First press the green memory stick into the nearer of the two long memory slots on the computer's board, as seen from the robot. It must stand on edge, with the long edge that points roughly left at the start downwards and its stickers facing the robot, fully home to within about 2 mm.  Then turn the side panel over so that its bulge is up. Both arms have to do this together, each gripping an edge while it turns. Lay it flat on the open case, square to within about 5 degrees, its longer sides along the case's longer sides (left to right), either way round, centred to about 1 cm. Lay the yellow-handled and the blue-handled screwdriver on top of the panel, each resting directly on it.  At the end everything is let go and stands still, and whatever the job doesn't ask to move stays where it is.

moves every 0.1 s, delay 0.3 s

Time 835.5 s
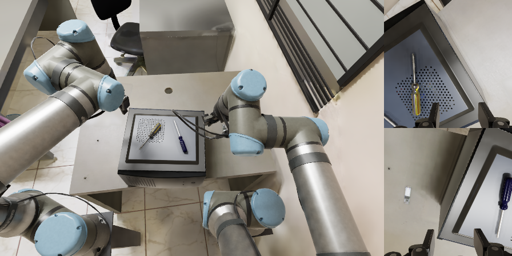C560 R533661349491596525406500465048 L443662358510599494414512549048

done
